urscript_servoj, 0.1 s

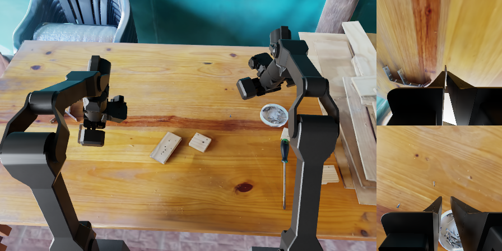R joints -1 137 119 -54 -8 -23, 537 -213 58, 31 14 -94, 39 -92 0, 14. L joints 2 107 72 -40 -17 88, 391 296 54, 23 29 -93, -96 -7 -26, 1. Camera -115 -11 739, 60 3 -80, 5 -100 0
servoj([-0.0136, 2.3842, 2.0779, -0.9476, -0.1404, -0.3960]) # right
rq_move(214) # right
servoj([0.0366, 1.8755, 1.2591, -0.6977, -0.2888, 1.5399]) # left
rq_move(253) # left

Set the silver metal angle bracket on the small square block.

servoj([0.0432, 1.8197, 1.1975, -0.6283, -0.2723, 1.4874]) # left
rq_move(255) # left
